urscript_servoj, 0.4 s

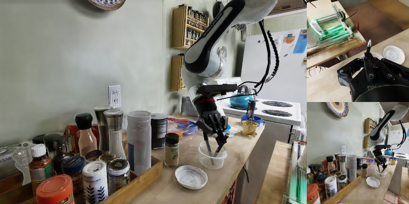R joints 33 6 -13 -142 34 111 24, 269 222 94, -61 31 -72, 47 88 -1, 10. Camera 106 730 330, 68 -71 -21, -72 -69 0
servoj([0.5763, 0.1041, -0.2304, -2.4764, 0.5878, 1.9435, 0.4184])
rq_move(227)

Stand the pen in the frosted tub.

servoj([0.5734, 0.1059, -0.2294, -2.4756, 0.5925, 1.9481, 0.4074])
rq_move(185)
